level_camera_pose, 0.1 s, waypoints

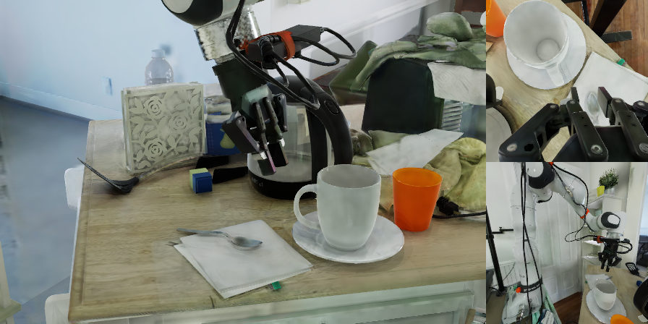R 45 359 874, 34 92 -16, -55 6 -83, 30. Camera 498, 0 38 93, 100 0 0
R511590469534592484445506417030

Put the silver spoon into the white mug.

R497600473547585475451502413030
